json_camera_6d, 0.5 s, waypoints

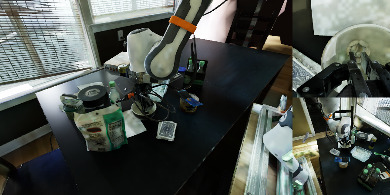R -4 64 660, 7 82 57, -45 -48 75, 16. Camera 480, -4 -81 -59
{"arm": {"position": [-0.004, 0.064, 0.660], "rotation": [-0.893, 0.303, -0.333, -0.445, -0.484, 0.753], "gripper": 0.016}}

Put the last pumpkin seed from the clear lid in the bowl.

{"arm": {"position": [-0.008, 0.056, 0.660], "rotation": [-0.899, 0.279, -0.337, -0.437, -0.517, 0.736], "gripper": 0.031}}
